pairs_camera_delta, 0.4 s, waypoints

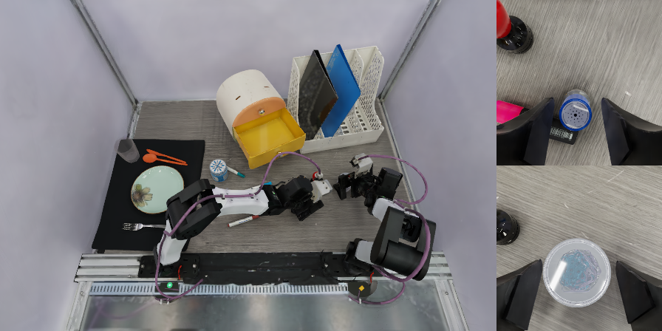R 365 59 1022, -34 -41 84, 91 -37 19, 83. L 212 140 972, 71 7 70, 38 79 -47, 53. Camera 963, -3 -50 -87

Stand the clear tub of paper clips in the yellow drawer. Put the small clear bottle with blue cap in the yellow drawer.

R: position x=+0 y=+0 z=+0 rotation rx=+0.0 ry=+0.1 rz=+0.1 grip=-39 | L: position x=+0 y=+0 z=+0 grip=-39
